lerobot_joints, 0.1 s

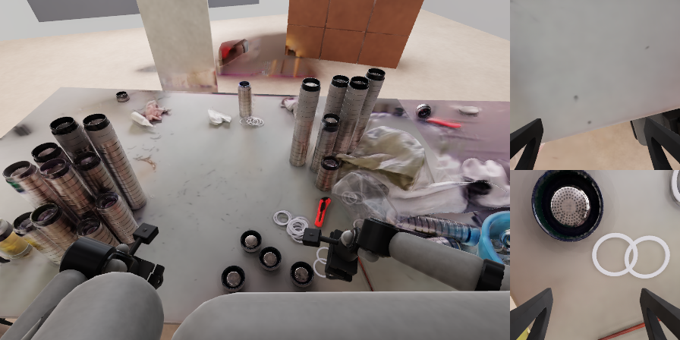R joints -6 51 -49 -117 -15 55 -40, 359 -149 89, 4 16 -99, 94 -33 -1, 71. L joints 42 56 26 -138 29 70 -20, 311 340 131, 23 -7 -97, -31 -95 -1, 84. Torso joints 720. Base. Camera 64 62 771, 69 0 -72, 0 -100 0
{"right_j1.pos": -6.3, "right_j2.pos": 50.6, "right_j3.pos": -48.6, "right_j4.pos": -116.8, "right_j5.pos": -14.5, "right_j6.pos": 55.5, "right_j7.pos": -39.6, "right_grip.pos": 79, "left_j1.pos": 42.0, "left_j2.pos": 56.3, "left_j3.pos": 26.4, "left_j4.pos": -137.6, "left_j5.pos": 28.8, "left_j6.pos": 69.9, "left_j7.pos": -19.6, "left_grip.pos": 94, "t1.pos": 720.0, "forward.pos": 0.0, "left.pos": 0.0, "turn_left.pos": 0.0}

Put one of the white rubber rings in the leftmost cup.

{"right_j1.pos": -6.3, "right_j2.pos": 50.6, "right_j3.pos": -48.6, "right_j4.pos": -116.8, "right_j5.pos": -14.5, "right_j6.pos": 55.5, "right_j7.pos": -39.6, "right_grip.pos": 80, "left_j1.pos": 42.0, "left_j2.pos": 56.3, "left_j3.pos": 26.4, "left_j4.pos": -137.6, "left_j5.pos": 28.8, "left_j6.pos": 69.9, "left_j7.pos": -19.6, "left_grip.pos": 93, "t1.pos": 720.0, "forward.pos": 9.9, "left.pos": 1.3, "turn_left.pos": -0.1}
